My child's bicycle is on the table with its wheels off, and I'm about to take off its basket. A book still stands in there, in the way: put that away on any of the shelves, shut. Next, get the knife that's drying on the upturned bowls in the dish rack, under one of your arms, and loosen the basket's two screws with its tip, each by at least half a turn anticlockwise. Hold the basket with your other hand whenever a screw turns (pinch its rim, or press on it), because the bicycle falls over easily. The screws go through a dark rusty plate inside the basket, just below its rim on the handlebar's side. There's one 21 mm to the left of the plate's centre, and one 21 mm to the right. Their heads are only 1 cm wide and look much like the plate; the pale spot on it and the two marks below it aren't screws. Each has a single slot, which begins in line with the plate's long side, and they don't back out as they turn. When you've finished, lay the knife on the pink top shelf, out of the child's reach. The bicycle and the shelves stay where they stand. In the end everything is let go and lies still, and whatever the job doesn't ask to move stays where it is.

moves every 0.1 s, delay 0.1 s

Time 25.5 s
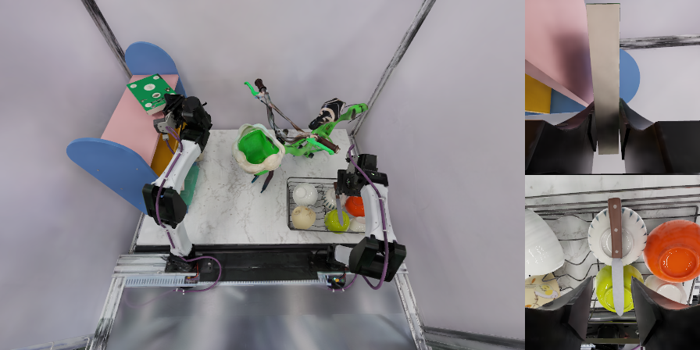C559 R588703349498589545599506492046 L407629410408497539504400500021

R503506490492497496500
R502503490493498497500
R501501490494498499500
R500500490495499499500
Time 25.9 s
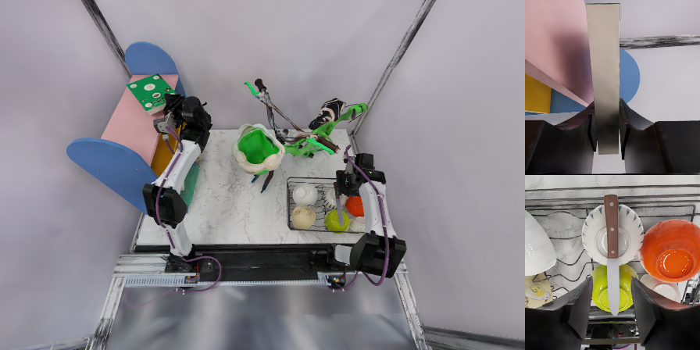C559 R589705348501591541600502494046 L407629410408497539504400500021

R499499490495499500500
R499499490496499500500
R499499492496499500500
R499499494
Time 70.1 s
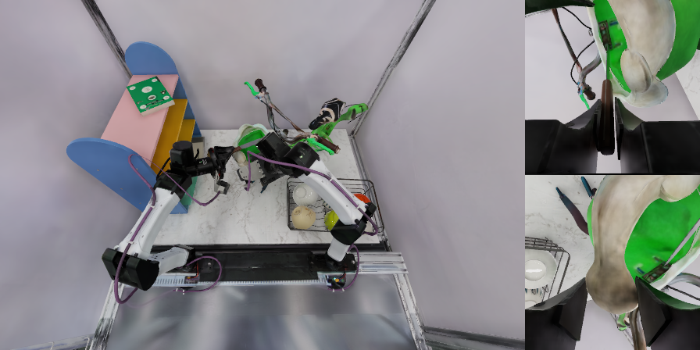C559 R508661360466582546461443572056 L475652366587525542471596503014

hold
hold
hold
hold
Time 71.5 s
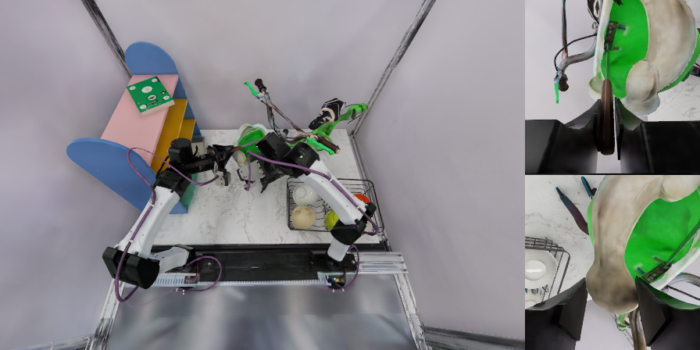C559 R508661360466582546461443572056 L475651367589518543498593464014

L502497501473493480490
L502497501473493480490
L502497501473492480490
L503498502473492481490
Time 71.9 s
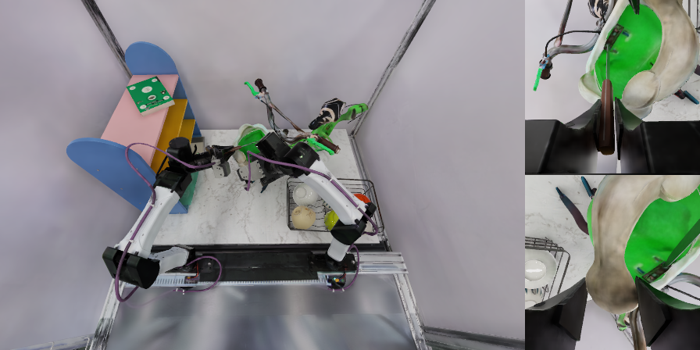C559 R508661360466582546461443572056 L475650367588514545515581444014

L503498502474492481490
L502498502474491481490
L502498502473491480490
L503498502473491480490
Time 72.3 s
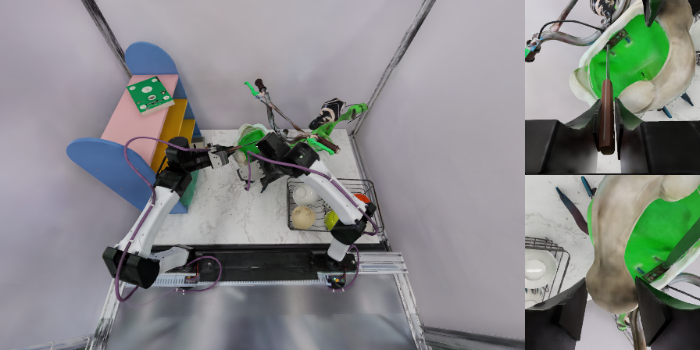C559 R508661360466582547461443572056 L475649368587511548531563429014

L502498502473491480490
L502499502473490480490
L502499502473490480490
L502499502473490480490
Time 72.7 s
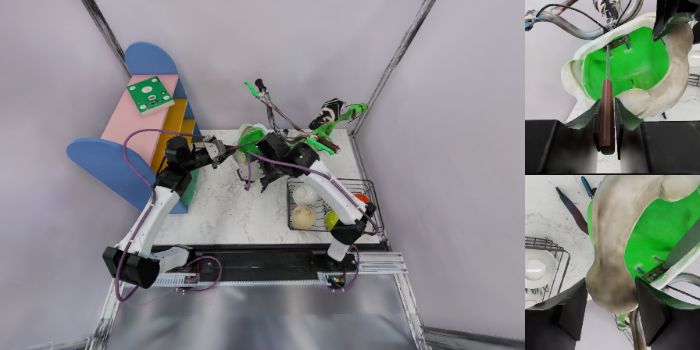C559 R508661360466582547461443572056 L475649368585508552546539420014

L502499502473490480490
L502499502473490480490
L502500502473490479490
L502500502473490479490
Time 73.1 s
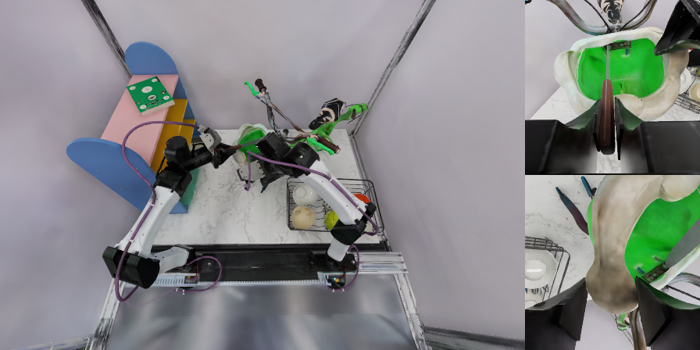C559 R508661360466582547461443572056 L475648368582507557556512418014

L502500502473490479490
L502500502473490479490
L502500502480493484490
L502500502486495488490
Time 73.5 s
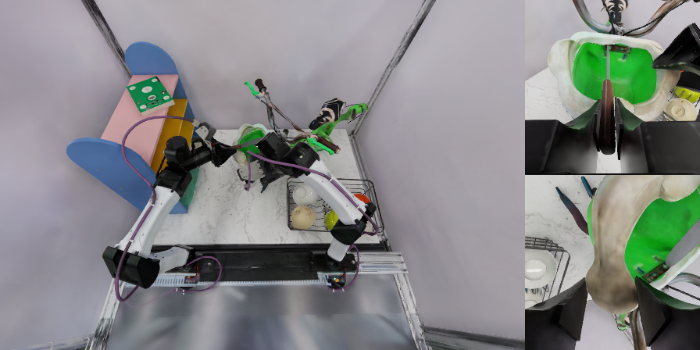C559 R508661360466582547461443572056 L474649369578508562563484424014

L502500501492497492490
L502500501495498495490
L503501501496498496490
L502501501497498496490
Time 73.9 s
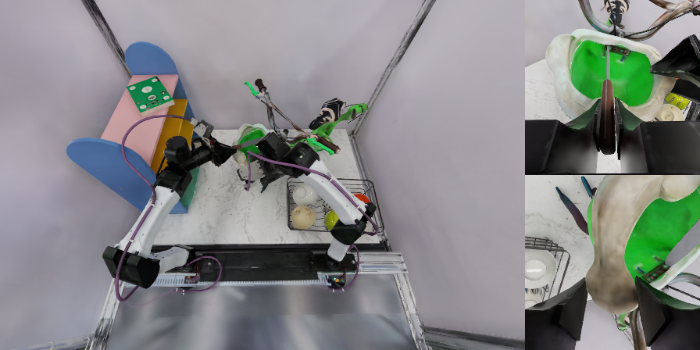C559 R508661360466582547461443572056 L474648369577508564563476427013

L502501501498499497490
L502501501
L502501501
L502501501
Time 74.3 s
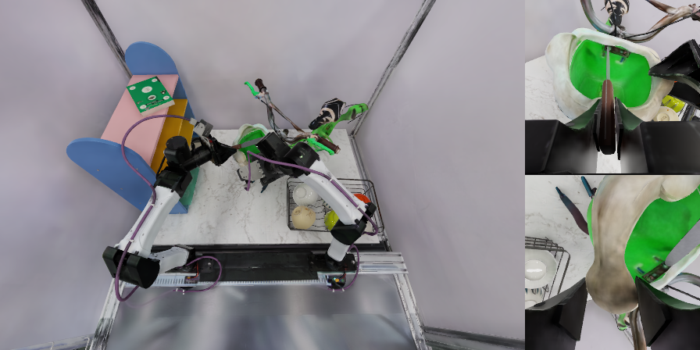C559 R508661360466582547461443572056 L474648369576508564564471428013

L502502501
L502502501
L501503500
L501503500
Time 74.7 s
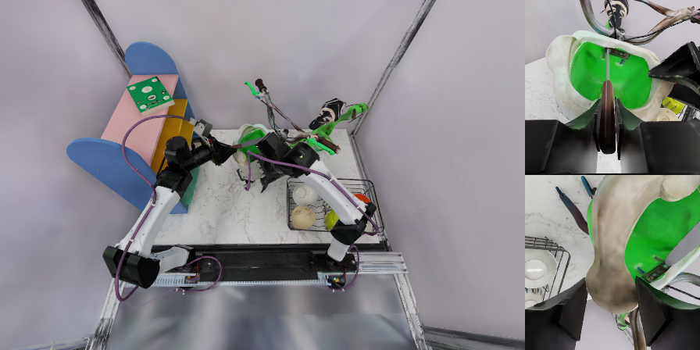C559 R508661360467582547461443572056 L475648369576506565563472428013

L501504500
L501504500
L501505500
L501505499
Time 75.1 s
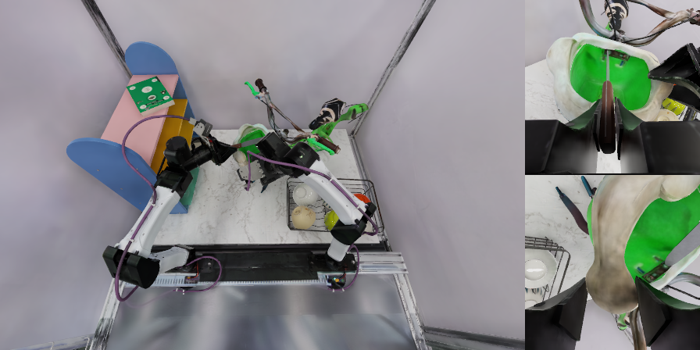C559 R508661360467582547461443572056 L475647369576505565563472428013

L501506499
L500505500492498496490
L500505501486495491490
L499505502480493487490
L499505502477492484490
L499506502475492483490
